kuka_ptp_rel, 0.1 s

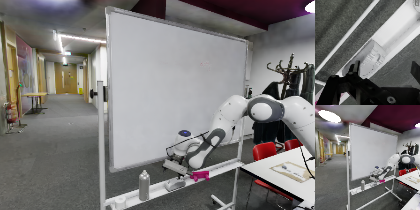R joints 28 41 -4 -105 -22 162 93, 649 288 58, 34 -2 -94, 71 67 24, 88. Camera -128 861 652, 86 -50 -14, -50 -87 4

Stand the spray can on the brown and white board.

PTP_REL {A1 0.07, A2 -0.36, A3 0.44, A4 -0.01, A5 -1.37, A6 0.43, A7 -2.38}
GRIP(88.2)
